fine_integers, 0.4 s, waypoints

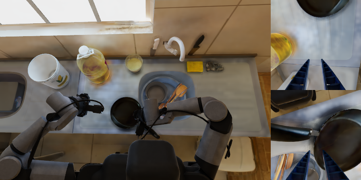R 284 24 41, 4 22 -97, 27 94 23, 30. L 335 323 152, 25 -4 -97, -96 15 -25, 28. Camera 150 -15 1054, 29 7 -95, 2 -100 -7
28363,2375,4091,4286,30801,3588,2985,33504,32349,15202,-19308,22524,-2888,2795

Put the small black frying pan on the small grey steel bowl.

28387,2664,2659,4326,30831,3575,3000,33508,32349,15218,-19317,22507,-2887,2833
